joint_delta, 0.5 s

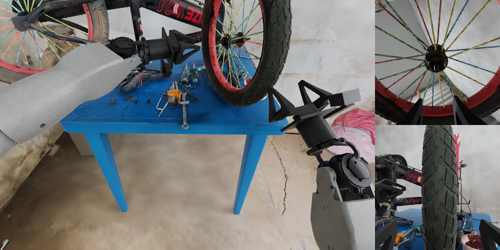R joints -2 -6 -3 133 -17 -20 13, 544 -182 184, 85 31 43, 35 -94 -1, 89. L joints 80 45 -73 -82 -118 5 -34, 746 35 222, 35 -94 0, 86 32 39, 33. Torso joints -625. Base. Camera 154 62 410, 76 -1 -65, -1 -100 0

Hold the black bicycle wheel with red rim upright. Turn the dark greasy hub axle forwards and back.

done
